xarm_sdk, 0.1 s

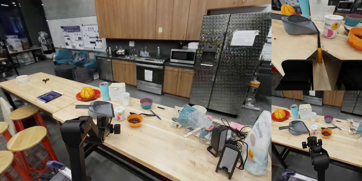R 420 195 39, 79 40 -46, 45 -89 -1, 9. Camera -137 -335 660, 80 43 -42, 46 -89 -3
arm.set_servo_cartesian([419.6, 194.7, 38.8, -179.3, -62.3, 26.3])
arm.set_gripper_position(93)

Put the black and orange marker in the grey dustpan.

arm.set_servo_cartesian([419.7, 194.8, 39.0, -179.3, -62.4, 26.3])
arm.set_gripper_position(31)
